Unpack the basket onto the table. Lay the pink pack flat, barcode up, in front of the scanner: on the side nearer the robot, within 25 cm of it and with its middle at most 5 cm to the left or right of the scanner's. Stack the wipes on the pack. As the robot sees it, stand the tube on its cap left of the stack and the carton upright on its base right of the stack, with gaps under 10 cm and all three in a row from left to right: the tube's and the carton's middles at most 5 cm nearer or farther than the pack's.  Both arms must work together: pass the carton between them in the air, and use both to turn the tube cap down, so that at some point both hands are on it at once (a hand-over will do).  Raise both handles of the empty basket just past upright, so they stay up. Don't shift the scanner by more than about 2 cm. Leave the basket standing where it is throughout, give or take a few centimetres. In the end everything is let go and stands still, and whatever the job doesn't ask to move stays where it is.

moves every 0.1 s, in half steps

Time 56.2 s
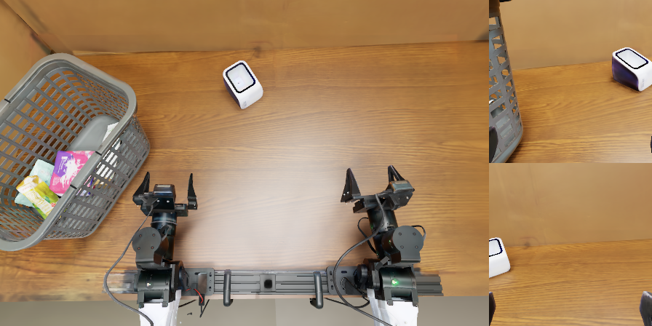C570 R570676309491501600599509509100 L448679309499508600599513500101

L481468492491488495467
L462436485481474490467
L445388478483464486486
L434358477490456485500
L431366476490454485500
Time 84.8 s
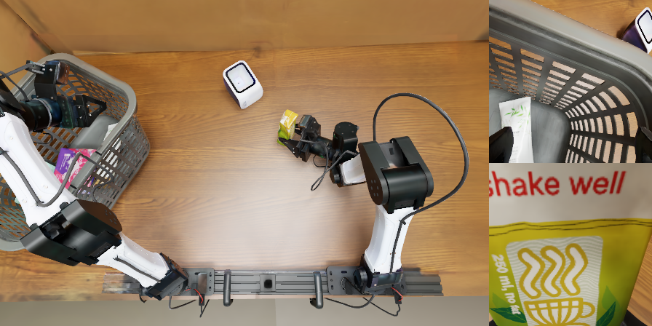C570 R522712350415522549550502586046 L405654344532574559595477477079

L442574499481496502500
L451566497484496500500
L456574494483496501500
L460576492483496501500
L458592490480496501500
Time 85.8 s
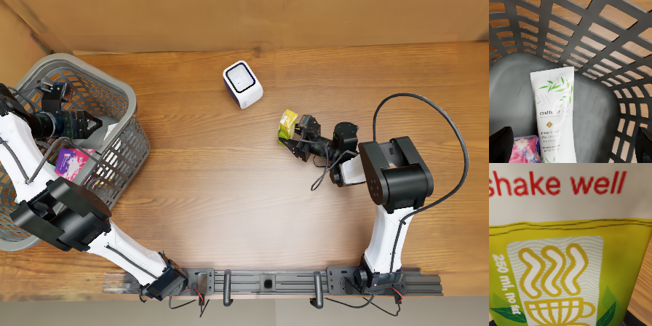C570 R522712350415522549550502586046 L391679344526585547597480484080

L484592477479496497500
L489582478482496497500
L492578478483498496500
L495574478482498494500
L495568478485498494500
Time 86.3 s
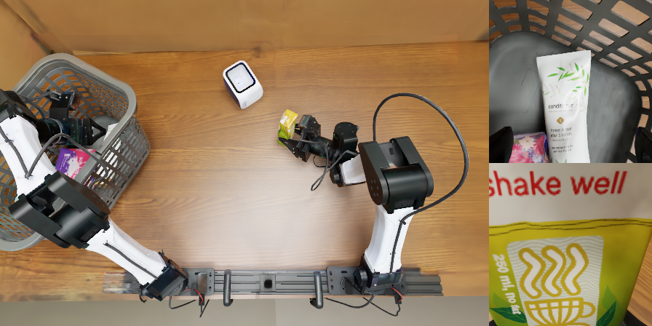C570 R522712350415522549550502586046 L388688343524588541597481486080

L496562480486498496500
L498556478488498495500
L499556480486498493500
L499556480486498493500
L499556480486498493500
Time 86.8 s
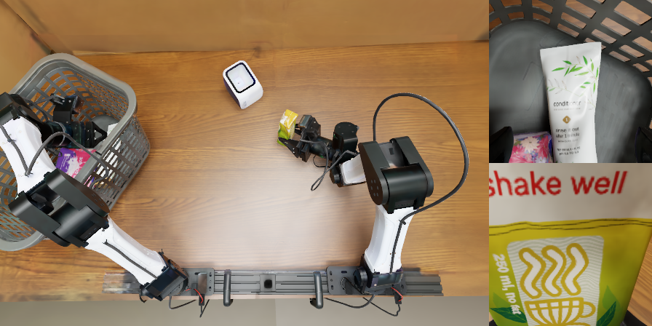C570 R522712350415522549550502586046 L387693342523589539597481487080

L500550482489498493500
L502544483489498493500
L503540482489498493500
L503538482492498494500
L504538483492498494500
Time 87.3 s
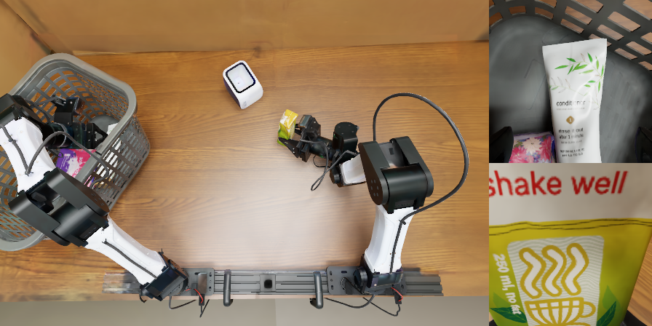C570 R522712350415522549550502586046 L387695342523590538597481487080

L504536483491498492500
L503524487493498495500
L502518490495500497500
L502510493
L500504497
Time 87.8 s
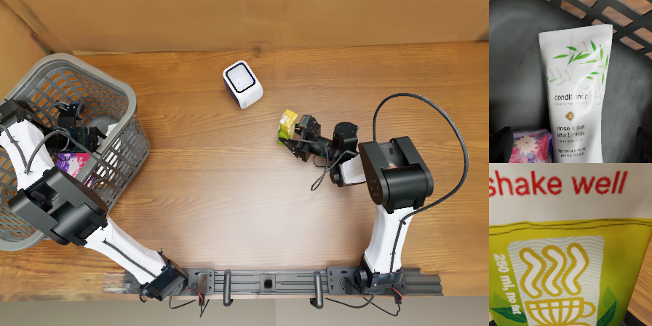C570 R522712350415522549550502586046 L387698340524590535597479488080

hold
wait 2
R500504500
R500510500
R500514500
R500516500
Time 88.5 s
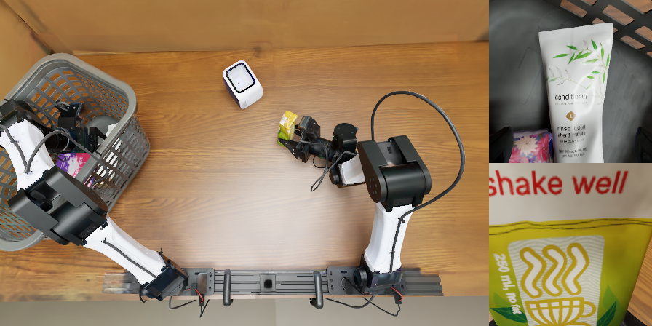C570 R523713350415522549550502586046 L387699340524590535597479488080

R498516501
R498514501
R498516501
R500522503
R501524502
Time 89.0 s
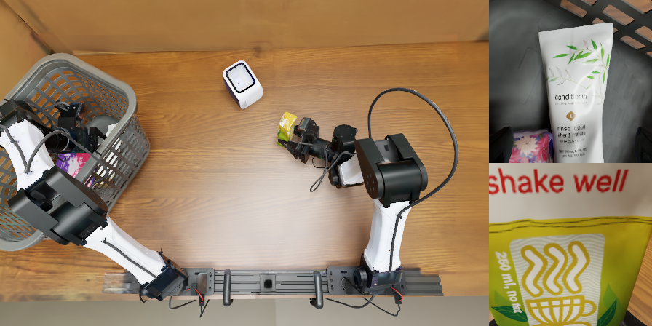C570 R522714350414519548549500587046 L387699340524590535597479488080

R500500500500500500500
hold
hold
hold
R501502502500502500540 L512524508
R501502502500502500540 L523550515502502499500
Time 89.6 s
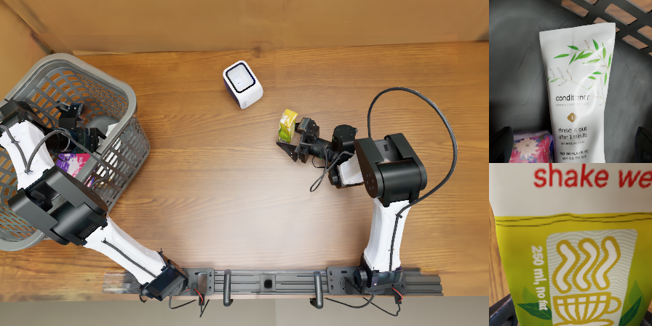C570 R522714350414519548548499588075 L387701340524590535597479488080

R501502502500500500520 L530562517
L529558520
R516500492 L532552526
R533496483 L532552523
R547492472 L526536515
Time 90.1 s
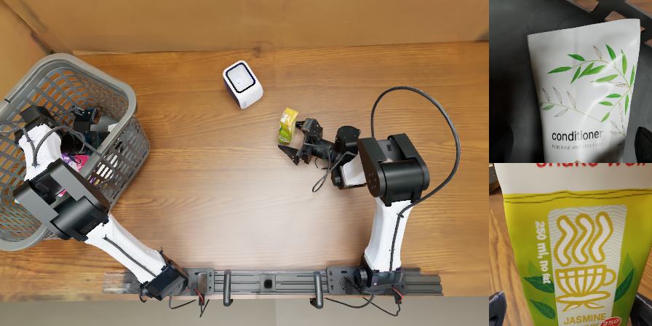C570 R526716349415520549551501586085 L390711343524590536597479486080

R544480466 L519520508
R527470473506494501500 L514508507
R518460478508492501500 L512506505499498498495
R515460477508492501500 L512506505499498498495
R518462478508492501500 L511504504497500500490
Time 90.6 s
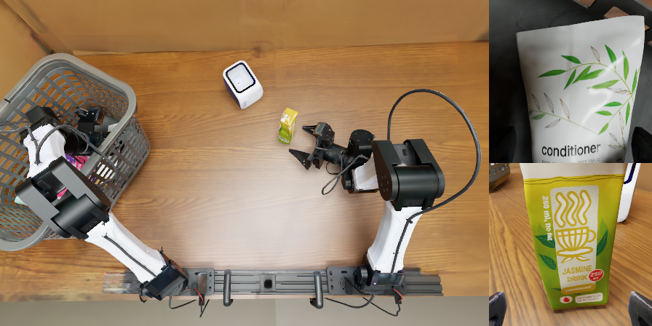C570 R533714345416521550551502586085 L392713344525590535597478487073

R515464480507494502500 L507500505500500500490
R510466481507494502500 L503500503500500500490
R508470481506492501500 L501500502500500500490
R509470482506492501500 L500500500500500500490
R509468482508494501500 L500500500500500500490
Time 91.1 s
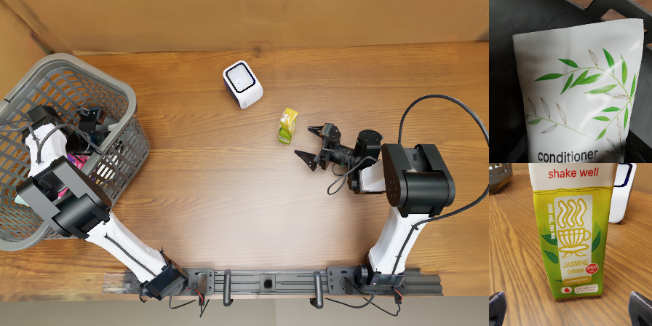C570 R537711343416521550551502586085 L392713344525590534597478488056

R507470484508494501500 L501500502500500500490
R503476485507494502500 L501500502500500500490
R498478488506494501500 L501500502500500500495
R497480490506494501500 L500500500500500500495
R495478491506494501500 L498498501500500500495
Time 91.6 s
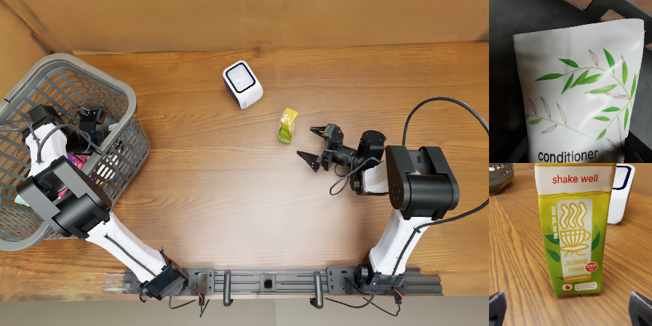C570 R538710342416521550551502586085 L392713344525590534597478488055

R496478493507494502500 L498498501500500500505
R496478493507494502500
R496484493504496502500
R498490494
R500494497
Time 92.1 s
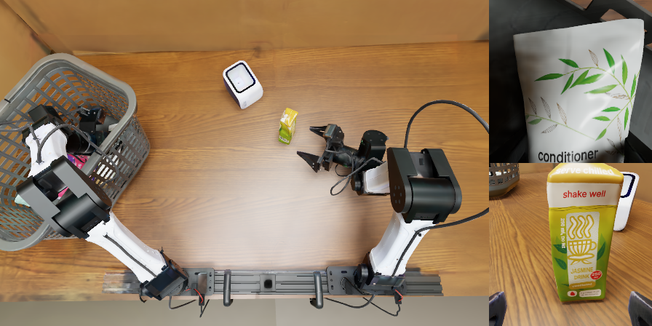C570 R537708341414519548549500587085 L392714344525590534597478488055

hold
hold
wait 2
L499476498
L496452495
L493432495
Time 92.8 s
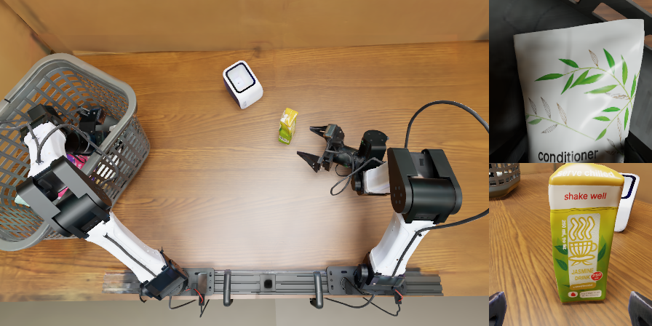C570 R537708341414519548549500587085 L393712343527591532596475488055

L489418496508500506500
L483402498516500510500
L480384501521500513500
L478366505528500515500
L475358505532498517500
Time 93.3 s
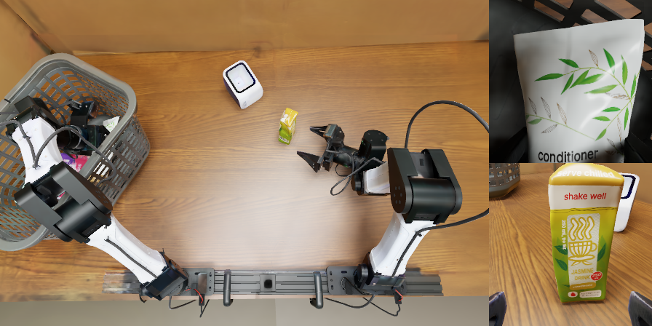C570 R537708341414519548549500587085 L393700342525590534597477488055

L480374501530498514500
L484378500529498513500
L490376500529500513500
L493368501529500513500
L493386501526500512500
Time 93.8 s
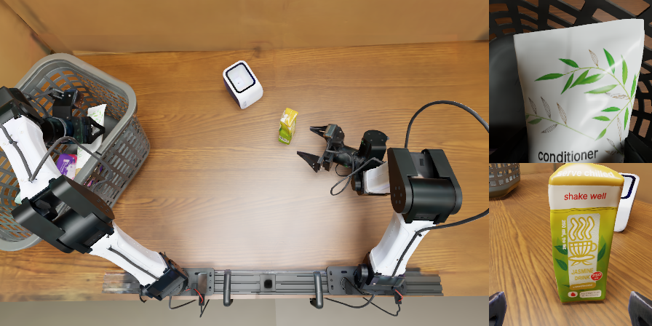C570 R537708341414519548549500587085 L392683343521587544598483487055

L497386503529498513500
L503384500527498511500
L507372502527498511500
L506386501526498510500
L515384503526498510500
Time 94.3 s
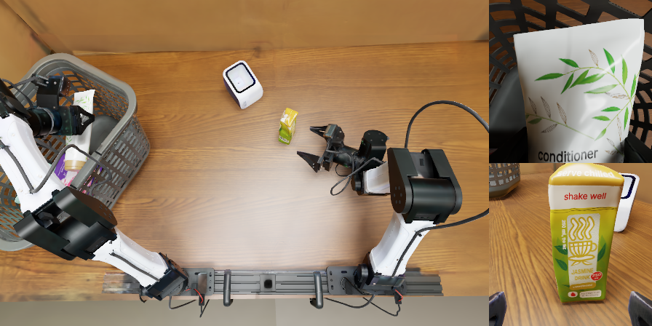C570 R537708341414519548549500587085 L392669344516583553598489486055

L525384502525498508500
L531374506526498510500
L528392503523500509500
L539392504525500508500
L547392503524500507500
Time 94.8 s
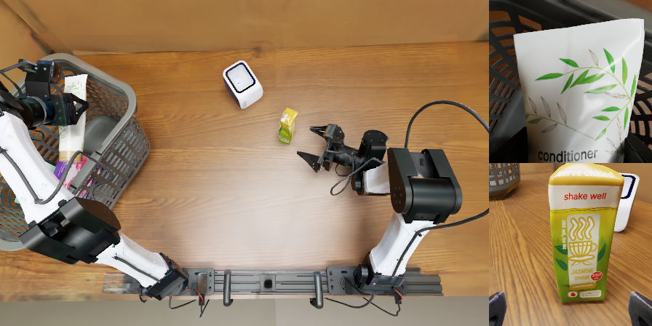C570 R537708341414519548549500587085 L395656346513579560599494487055

L555384504524500507500
L564378502526502507500
L568382498525502505500
L566392495524500504500
L571402495521500501500
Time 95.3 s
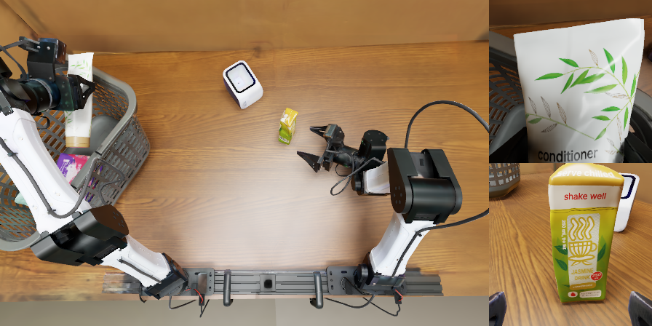C570 R537708341414519548549500587085 L406641349513573567599497484055

L576408492520502499500
L575412490520502499500
L578418488519502498500
L582422487520502496500
L587424486520502496500
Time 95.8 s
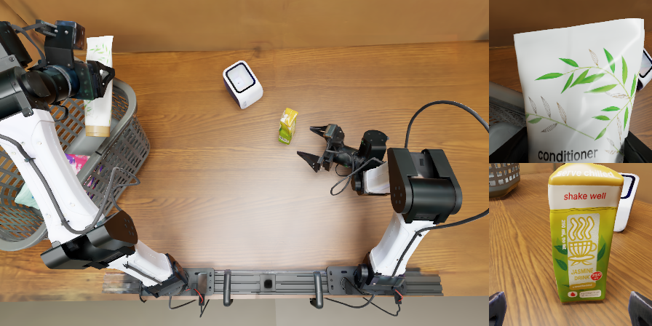C570 R537708341414519548549500587085 L422631351519567572598495479055

L560440482516500497500
R495478504496496508500 L560458482512502493500
R494454508493492516500 L564472489511504488500
R490434510488488523500 L583474491510508484500
R490442510491488520500 L565474485508506488500
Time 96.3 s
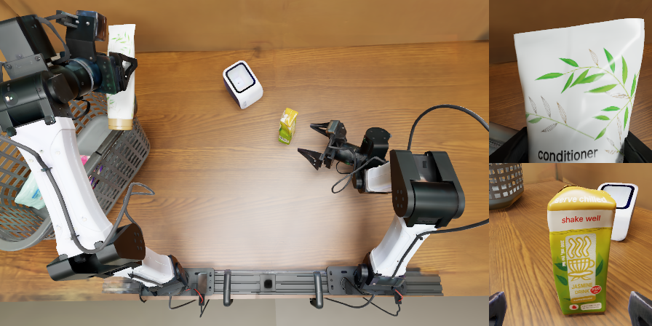C570 R537702342413515546547505588085 L436626352526561575596491475055

R486436511487484521500 L570472484510510484500
R482430510482482525500 L577474486512514480500
R480420511480480527500 L588478484511518475500
R469414507478476526500 L590482483508522472500
R460412505475474526500 L588484484507524471500
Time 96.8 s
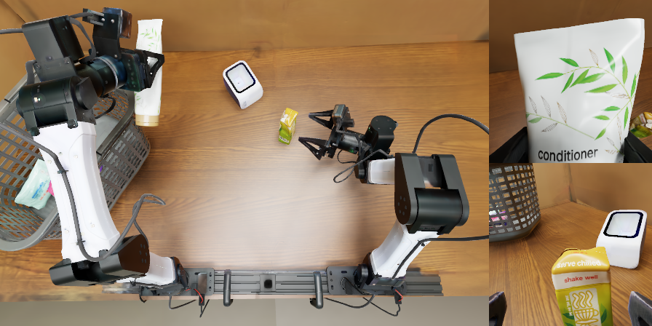C570 R535689345408506538539518590085 L451625354540554574591480464055

R459420503475474523500 L578484482507524474500
R445424499471472521500 L576486482507526474500
R436426498470470520500 L574486480507528474500
R438428500473472517500 L572484477505526475500
R436426498470472514500 L571486475504528473500
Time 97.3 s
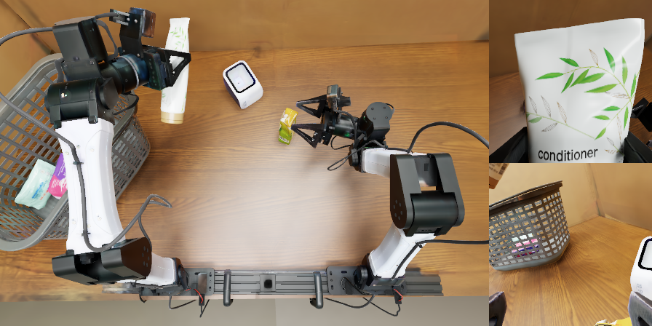C570 R526675346403498524522533592085 L465627356559545567581468451055

R435430499467472514500 L569488480504528473500
R433428498470472514500 L566492479502528475500
R431430498469472513500 L564496481501530473500
R430440500462474511500 L561502486500530474500
R432446502462474508500 L559510490497530474500
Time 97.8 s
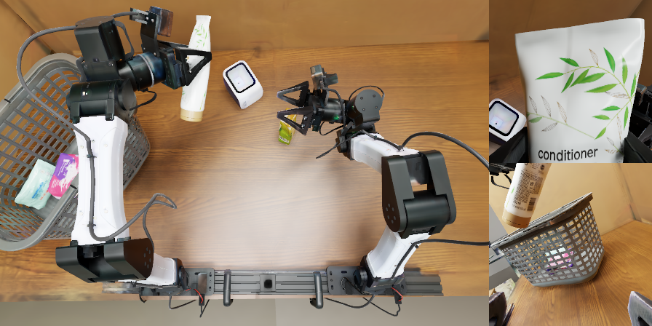C570 R514660345401492509504546589085 L476626356575532557566459437055

R432450502462474508500 L556516495495528475500
R437460503464476506500 L550518498494526477500
R443472503464480504500 L543516496495524478500
R450482502467482501500 L536512494495522481500
R460488505474486500500 L528510490493516485500
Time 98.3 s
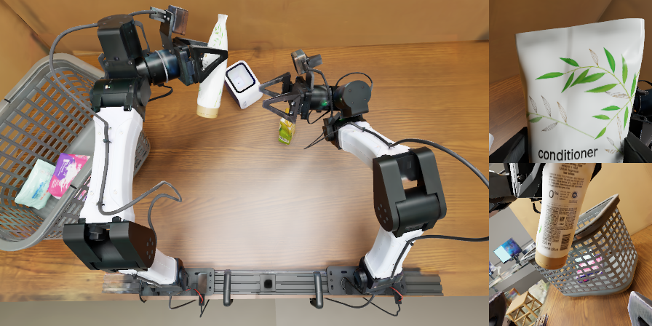C570 R504649344401488498492557582085 L485628358586522546551452429055

R471502509480490501500 L525510492493516485500
R479512509484494500500 L526508494494516487500
R482516510487496500500 L525512495494516487500
R484512508492496499500 L522512495495516488500
R484512508492496499500 L521510493494514489500
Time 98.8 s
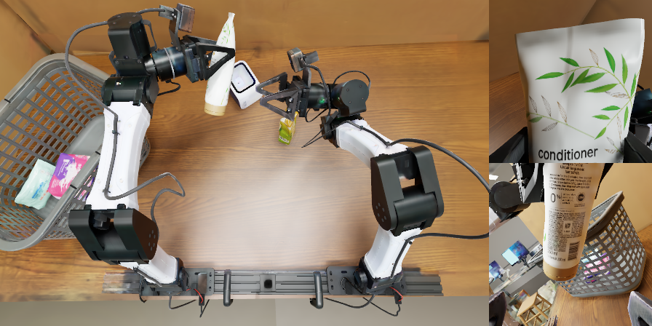C570 R503648344401487497490561578085 L489629360591516539541448425055

R484512508494496499500 L519508492495514491500
R486512509 L521508493497514490500
R492508506 L515506493498510491500
R497502503 L510508490495508494500
L505510488495506497500
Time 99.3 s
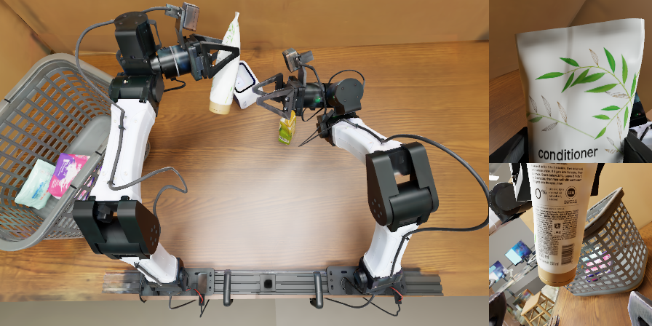C570 R501650345401488496489563576085 L492629361593512534535446424055

L504508489
L502506490
L504506492
L502504493
L502500493
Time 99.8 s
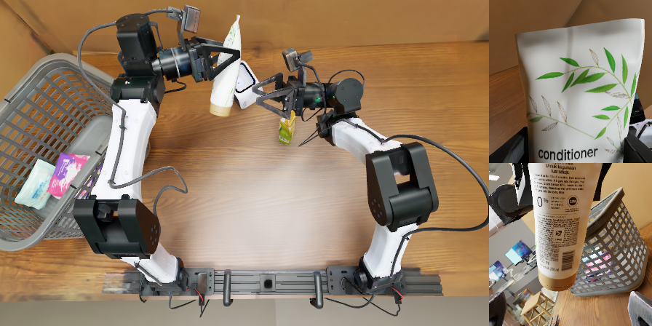C570 R501650345401488496489563577085 L492630360594512533533444424055

L501498494
L499494496
L500492497
L500492497
L500492497
L500492497
L500492497
L500494497
L500494497
L499494498
L499494498
L499494498
L499494498
L499494498
L499496498
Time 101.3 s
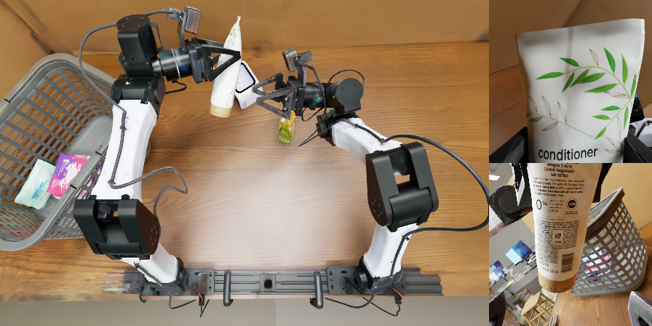C570 R501650345401488496489563577085 L492630360594512532533444424055

hold
hold
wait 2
R474488493493498501500
R450478487486496501500
R446470485487496503500
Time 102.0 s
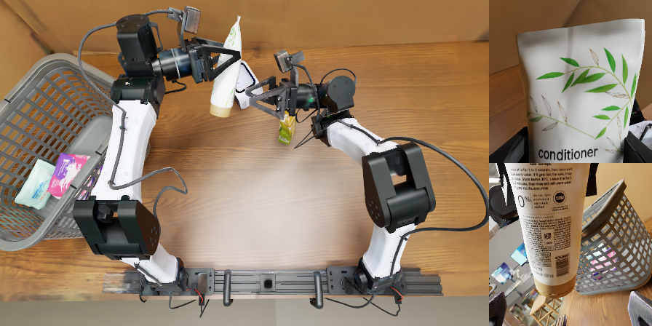C570 R496650344401488493487569571085 L492630359594511532533445424054

R451464488494500505500
R462462495
R466464497501504504500
R477464498504504505500
R482466497509504505500
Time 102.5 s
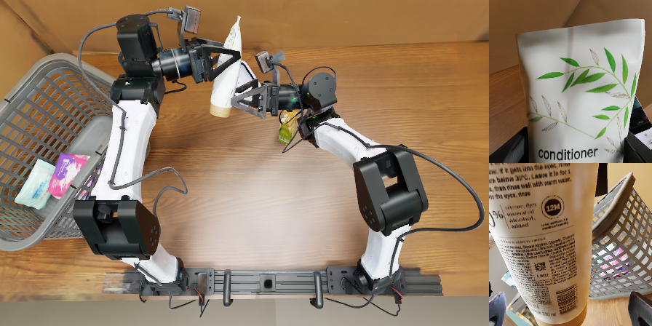C570 R487648343401488493486574566085 L492630359594511532533445424054

R486470499509504505500
R485472497508504504500
R485476497508504504500
R486478499508504504500
R486476499511504504500
